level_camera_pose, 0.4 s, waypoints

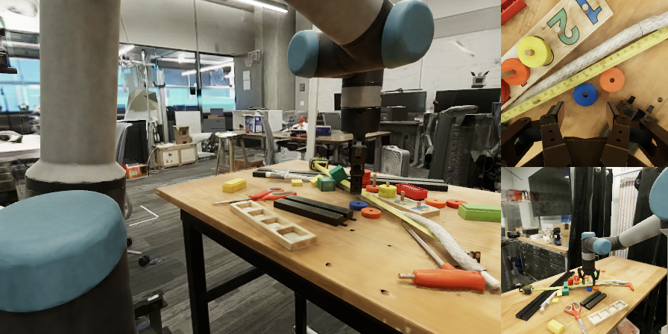R 218 162 581, -1 100 0, -34 0 -94, 51. Camera 218, 0 21 98, 100 2 0
R555540395499600500466500406051

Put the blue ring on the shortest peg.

R554549395499600500466500406041
